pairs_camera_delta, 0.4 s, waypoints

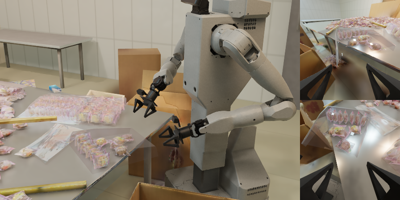R -56 75 1987, -54 80 -24, -68 -26 68, 89. L 67 205 1801, -95 30 -11, -21 -32 92, 88. Camera 876, 0 -94 -34

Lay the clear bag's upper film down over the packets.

R: position x=+0 y=+0 z=+0 rotation rx=+0.5 ry=+0.1 rz=-0.2 grip=+1 | L: position x=+5 y=-7 z=-1 rotation rx=+0.2 ry=+0.2 rz=+0.0 grip=+2
